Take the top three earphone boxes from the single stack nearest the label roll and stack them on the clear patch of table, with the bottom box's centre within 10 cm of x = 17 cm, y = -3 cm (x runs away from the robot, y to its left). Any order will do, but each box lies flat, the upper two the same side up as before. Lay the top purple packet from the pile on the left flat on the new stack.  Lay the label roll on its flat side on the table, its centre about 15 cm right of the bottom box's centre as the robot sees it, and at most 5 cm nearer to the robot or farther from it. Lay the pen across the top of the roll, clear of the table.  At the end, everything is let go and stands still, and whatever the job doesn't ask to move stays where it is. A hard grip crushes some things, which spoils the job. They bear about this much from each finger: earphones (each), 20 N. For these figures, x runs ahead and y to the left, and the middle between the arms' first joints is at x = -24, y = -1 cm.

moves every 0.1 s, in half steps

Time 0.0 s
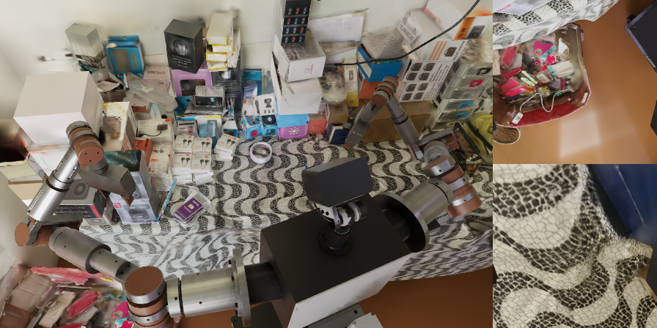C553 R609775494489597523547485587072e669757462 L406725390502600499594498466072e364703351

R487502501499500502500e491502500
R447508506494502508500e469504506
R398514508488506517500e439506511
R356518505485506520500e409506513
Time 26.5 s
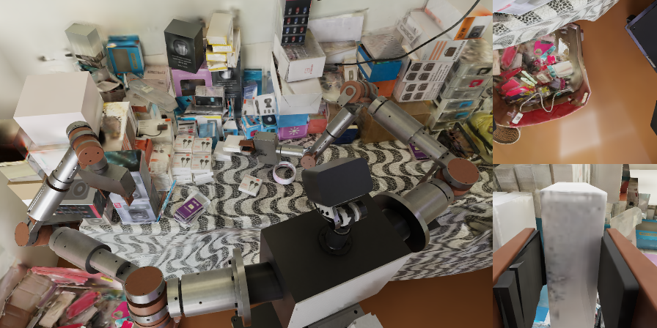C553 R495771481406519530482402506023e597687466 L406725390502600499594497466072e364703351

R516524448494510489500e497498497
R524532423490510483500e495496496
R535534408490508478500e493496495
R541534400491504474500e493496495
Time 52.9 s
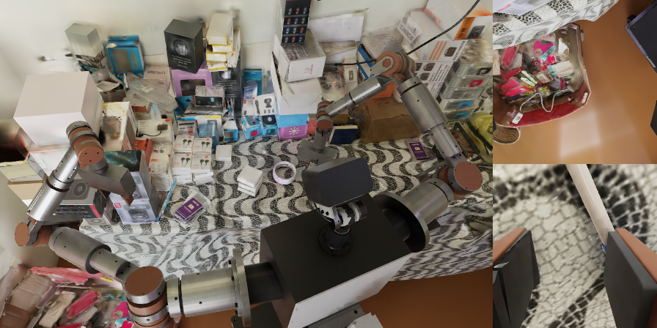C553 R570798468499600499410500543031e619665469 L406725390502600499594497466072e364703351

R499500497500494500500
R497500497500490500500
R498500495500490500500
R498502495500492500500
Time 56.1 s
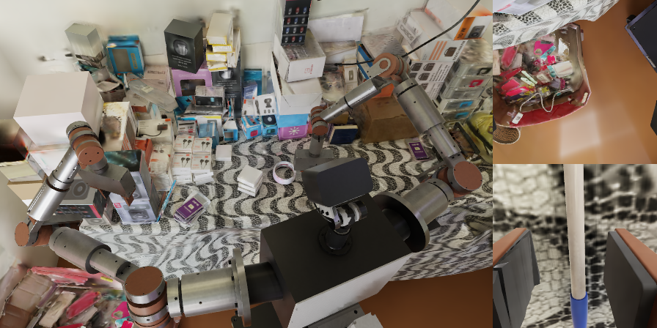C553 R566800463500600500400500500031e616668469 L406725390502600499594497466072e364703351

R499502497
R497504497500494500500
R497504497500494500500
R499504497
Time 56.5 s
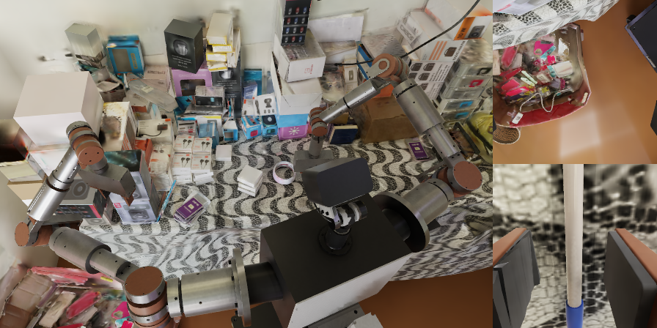C553 R566800462500600499400500497031e616668469 L406725390502600499594497466072e364703351

R500504500
R500504500
R498504499
R498506499
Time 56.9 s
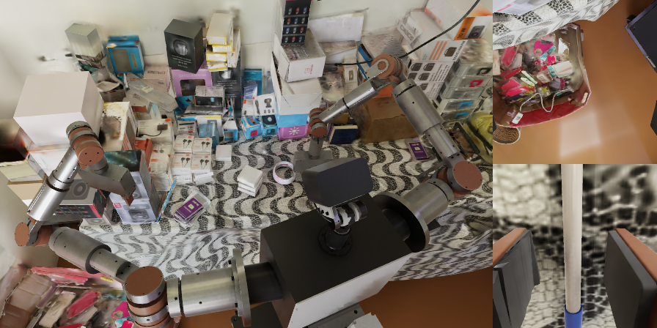C553 R566801462500600499400500497031e615669469 L406725390502600499594497466072e364703351

R500506500
R500500500
hold
R500500500
R502498501
R503496499
hold
R500504500
R500506500
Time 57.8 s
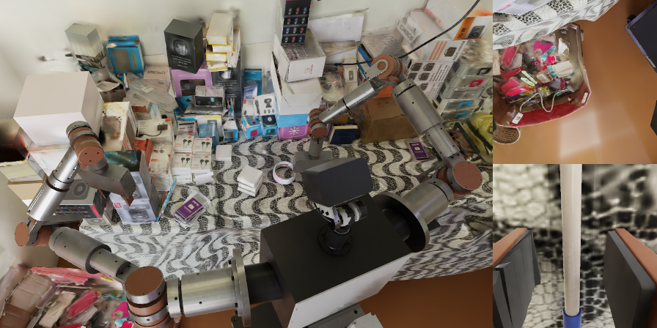C553 R566801461500600499400500497030e615669469 L406725390502600499594497466072e364703351

R500504500500500500475
R500500500500500500475
R501500498500500500494
hold
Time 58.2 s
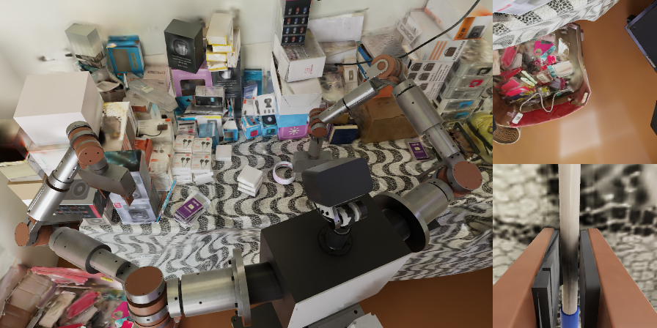C553 R565801462499600500400499497008e615669469 L406725390502600499594497466072e364703351

R500496500
R500492500
R496476500
R493460501
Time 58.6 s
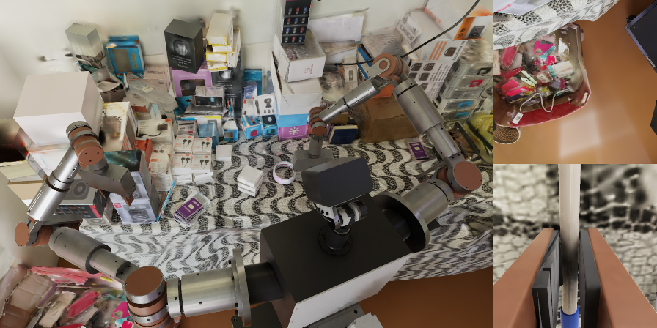C553 R566799462501600499400501497008e616668468 L406725390502600499594497466072e364703351

R495472502
R497492501
hold
hold
R492482503
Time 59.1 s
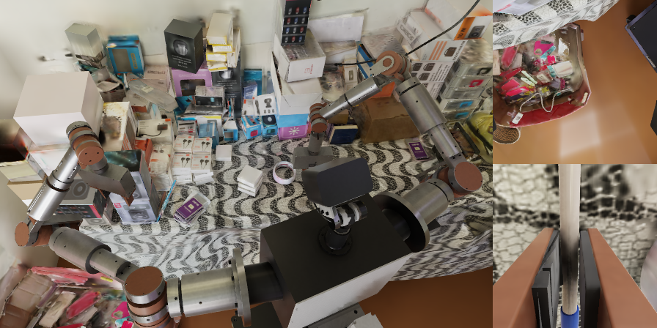C553 R565796462500600500400500497008e617665468 L406725390502600499594497466072e364703351

R485464504500496500500
R476472505
R473484506
R475488507
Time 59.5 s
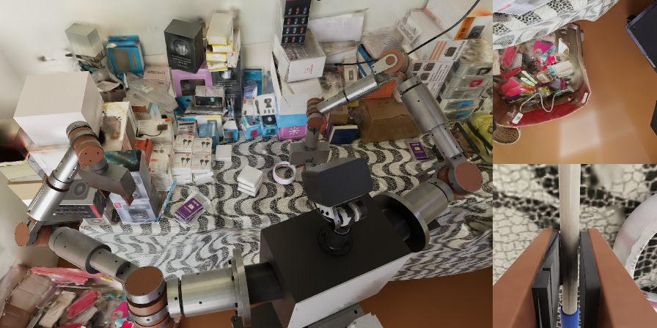C553 R560790464500600500400500496008e616664467 L406725390502600499594497466072e364703351

R475488507
R476488505
R474494504
R472498505
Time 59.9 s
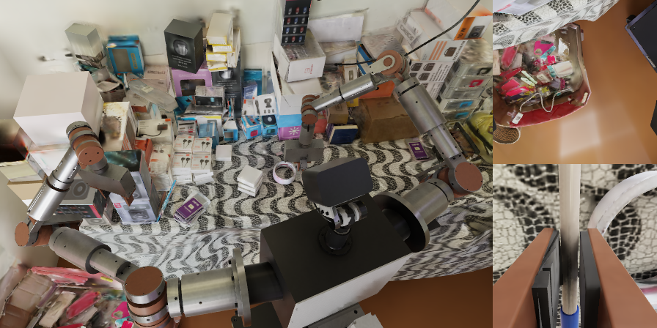C553 R555788465500600500400500496008e614664466 L406725390502600499594497466072e364703351

R472500505
R473500506
R473500506
R474500504
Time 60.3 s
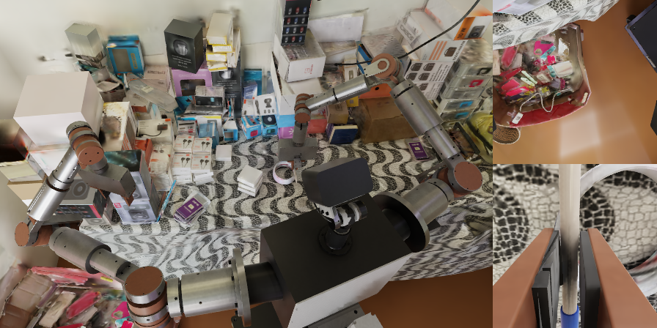C553 R549788466500600500400500496008e610667465 L406725390502600499594497466072e364703351

R476504505
R475508507
R474510504
R474510504
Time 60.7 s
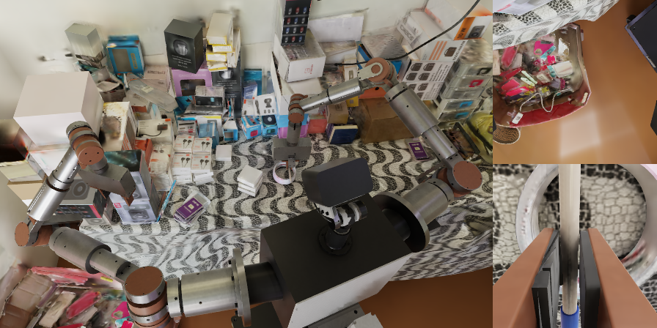C553 R544789468500600500400500496008e606670465 L406725390502600499594497466072e364703351

R479508504
R484512502
R486518503
R494516499
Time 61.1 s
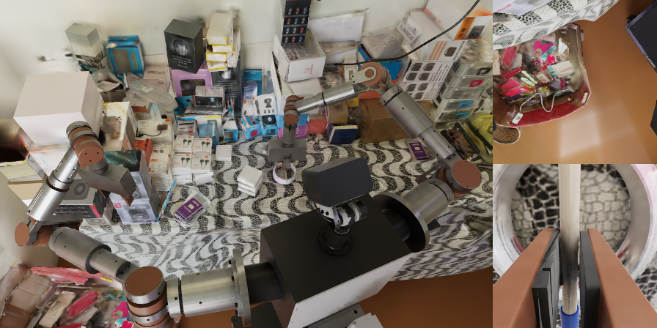C553 R540792468500600500400500496008e603673465 L406725390502600499594497466072e364703351

R500514500
R500510500
R501508498
R500504500500500500516
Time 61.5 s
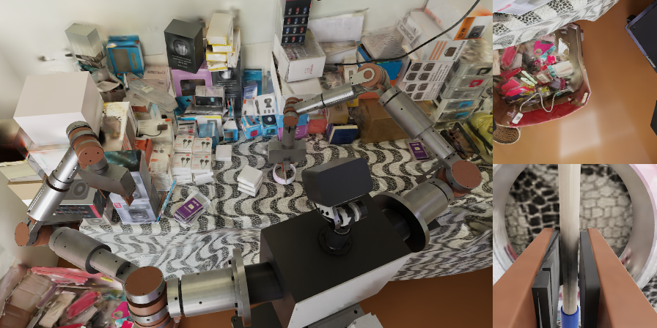C553 R540794468500600499400500496013e603675465 L406725390502600499594497466072e364703351

R500502500500500500516
R500500500500500500505
hold
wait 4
R500488500
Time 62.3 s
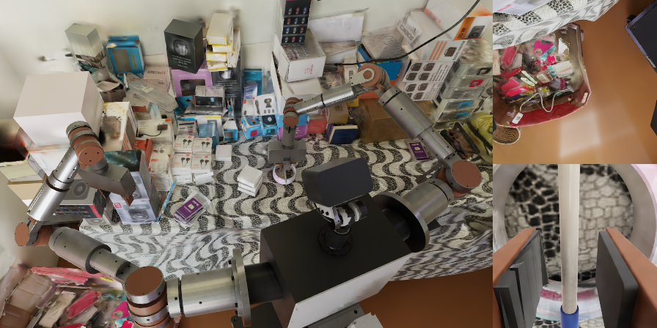C553 R540793468500600499400500496023e603674465 L406725390502600499594497466072e364703351

R500476500
R510450502
R522430505
R550424515
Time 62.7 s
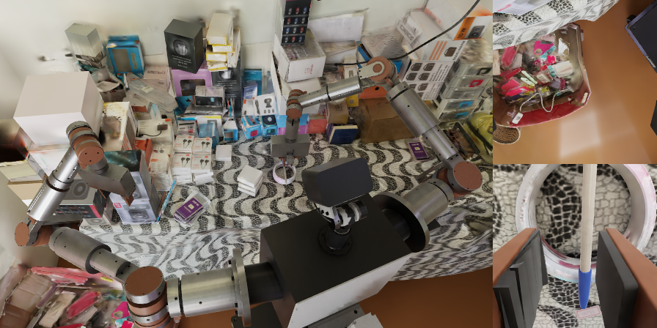C553 R544782468500600499400500495023e609667464 L406725390502600499594497466072e364703351

R576428520
R584428523
R582428522
R546458514
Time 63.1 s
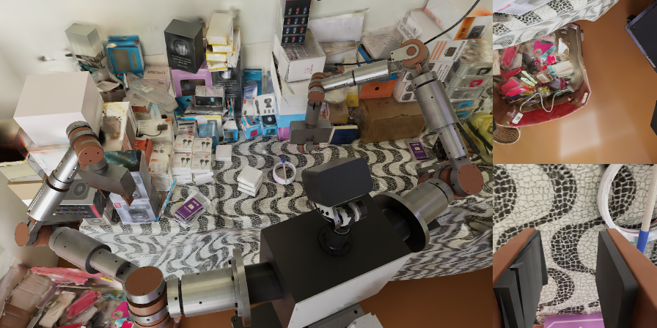C553 R561768473500600500400500495023e625655465 L406725390502600499594497466072e364703351

R509488504
hold
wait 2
L552516511498506495500e514506528
L666544519491516481500e549516584
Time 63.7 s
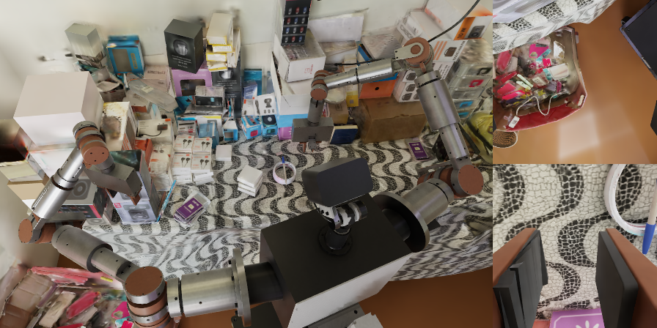C553 R562767473500600500400500496023e627654464 L416727392507600497593493463072e367704355

L741558497481524472500e580522622
L690542473482522481500e572516596
L578516481492510494500e535504541
L512502497
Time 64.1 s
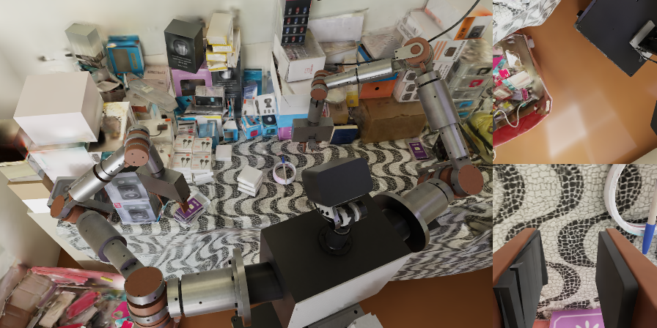C553 R562767473500600500400500496023e627654464 L447735389517598487586478455072e378707372

hold
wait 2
L500510509e501504503
L503536529499502502500e508514508
L506568553499506506500e515526515
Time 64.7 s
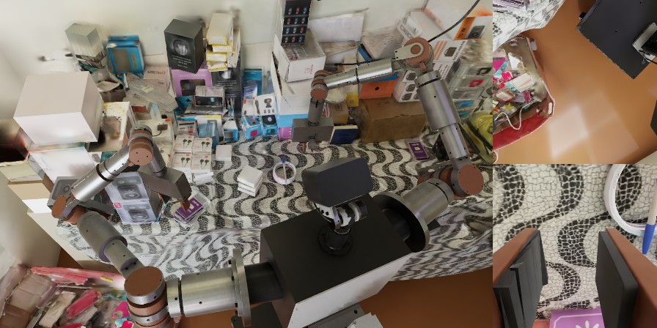C553 R562767473500600500400500496023e627654464 L447740394516598487586480453072e379709372

L504600567500510511500e522538520
L496628570498512514500e524548519
L487642566499516517500e525552517
L481642555502522520500e526552516
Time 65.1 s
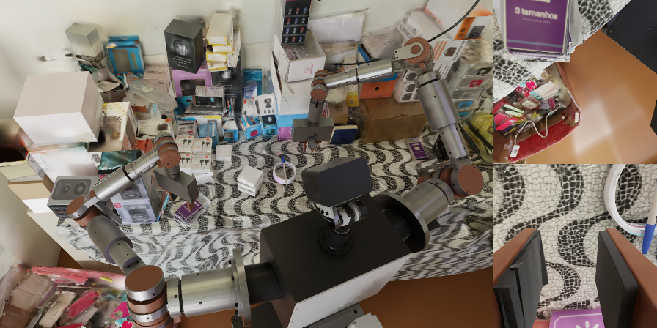C553 R562767473500600500400500496023e627654464 L446767410503599487582490444072e384719376

L479630539501522522500e525548513
L481604524501520518500e520538509
L486564513500512511500e512524503
L494522504e506508502
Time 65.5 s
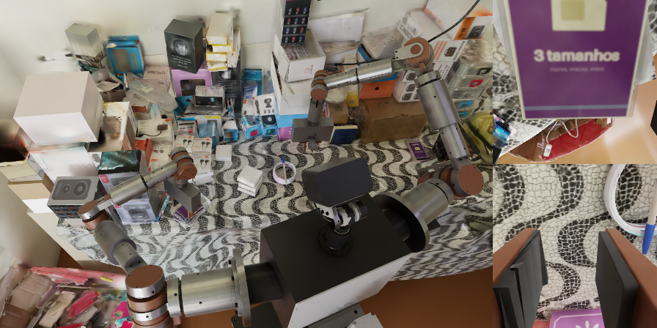C553 R562767473500600500400500496023e627654464 L442786414490599488576499434072e388726378

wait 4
L501502498
L502504496
L501504498e512540497
Le518552495
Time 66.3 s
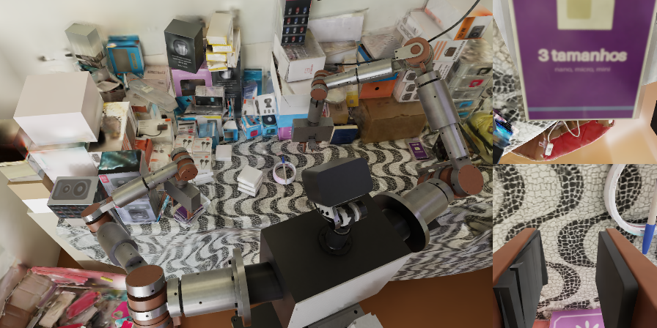C553 R562767473500600500400500496023e627654464 L442786414490599488575500434072e389730378

L505506498
L503506499
Le517540496
Le517538496
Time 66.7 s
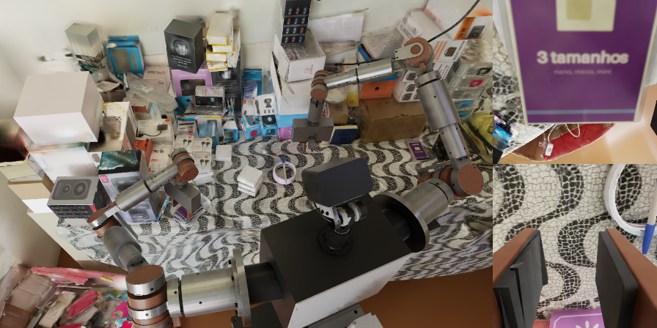C553 R562767473500600500400500496023e627654464 L442787414490599488575500434072e391736377

L507504499
hold
hold
hold
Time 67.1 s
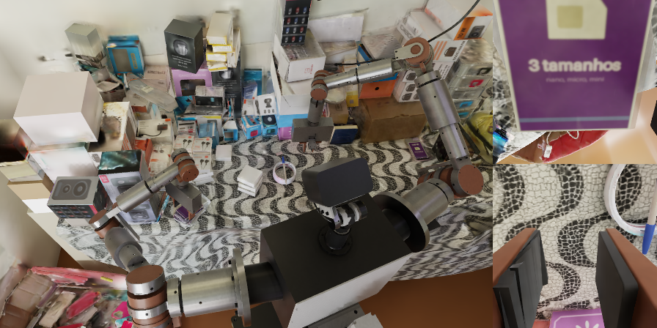C553 R562767473500600500400500496023e627654464 L442787414490599488575500434072e392737377

hold
hold
hold
L500500500500502500481
L500500500500502500481
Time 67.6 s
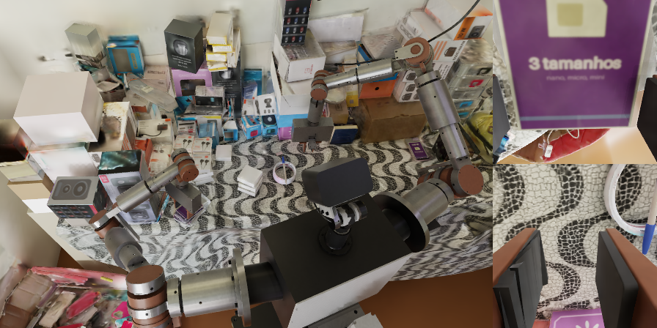C553 R562767473500600500400500496023e627654464 L442787414490599488575500434058e392737377

L500500500500500500495
hold
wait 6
L500494500
L500492500
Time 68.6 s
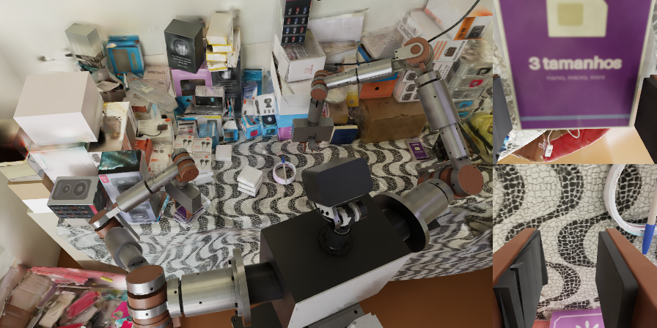C553 R562767473500600500400500496023e627654464 L442787414490599488575500434057e392737377

L500482500e514516502
L500470500e515514505
L513450499
L516430498
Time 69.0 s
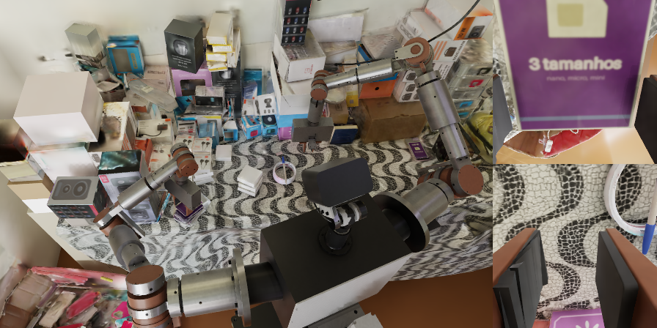C553 R562767473500600500400500496023e627654464 L443778414490599488575499434057e396737380

L538420499
L559418495
L540452498
L510488502e501484507
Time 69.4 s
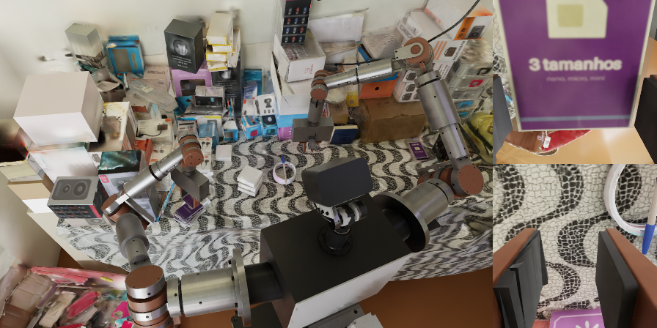C553 R562767473500600500400500496023e627654464 L452765413491599489575499434057e401730386

Le494490499
hold
hold
hold
L511504509501498498500e508500506
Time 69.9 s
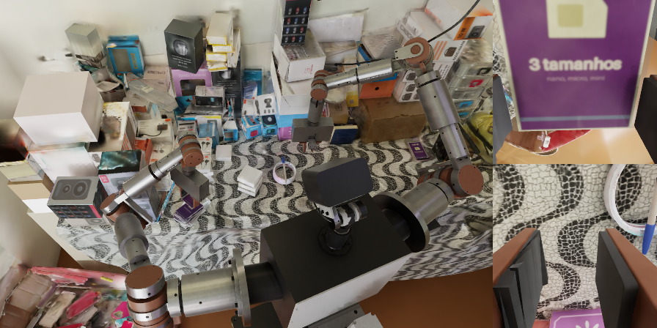C553 R562767473500600500400500496023e627654464 L452765413491599489575499434057e402729387

L544512534502490494500e531502518
L583522560501482492500e565504532
L614530580504478491500e589504541
L631534589506476492500e606500542
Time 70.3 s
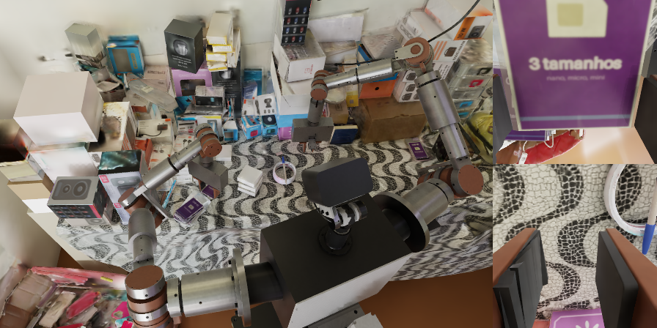C553 R562767473500600500400500496023e627654464 L471771428499600490584496446057e416730393

L634536588508474492500e614496538
L627532579511476496500e612492529
L611528565509482500500e604488521
L586520548506486501500e583488514
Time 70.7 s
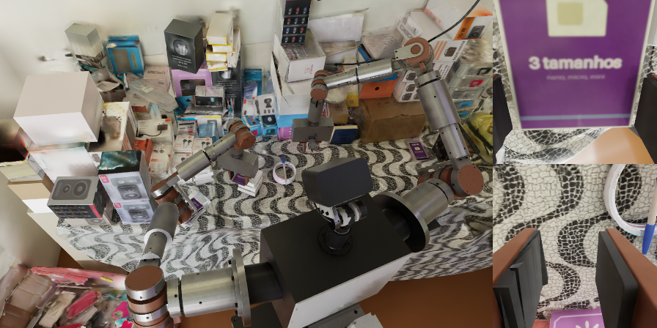C553 R562767473500600500400500496023e627654464 L497778444503600497592497461057e438729399

L550510526504492500500e550492506
L518504508e517498501
L504500502
hold
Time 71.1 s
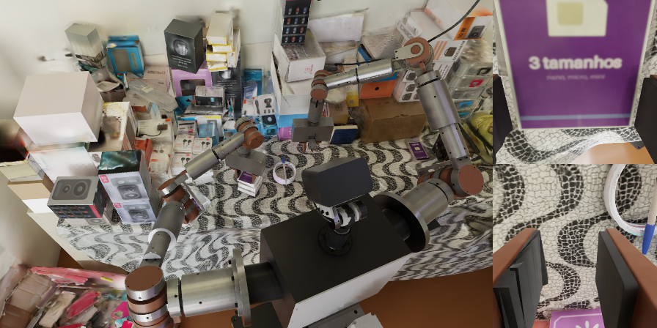C553 R562767473500600500400500496023e627654464 L501779447503600499593497462057e443728399

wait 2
L500510500
L500518500
L500514500e515534491
L500510500e520536489
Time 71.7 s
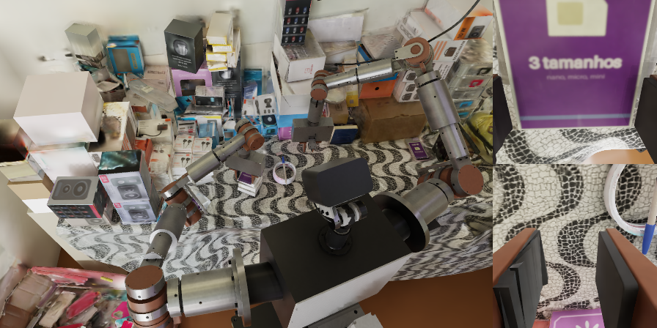C553 R562767473500600500400500496023e627654464 L501781447502600499593498463057e444731399

L505506498501500498513
L501502498500500500513
hold
hold
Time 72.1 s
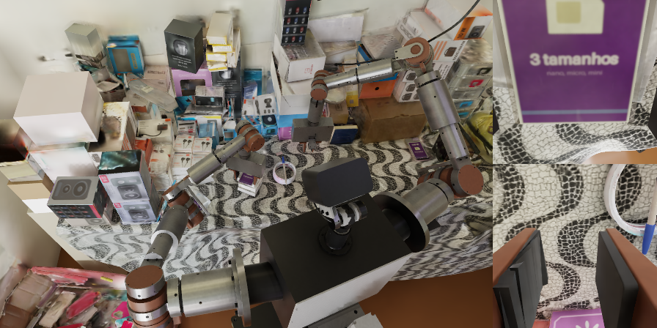C553 R562767473500600500400500496023e627654464 L501782447502600499593498463069e445733398

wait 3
L500498500
L500486500
L500476500e511500500
L491450490e502496501
L484430476
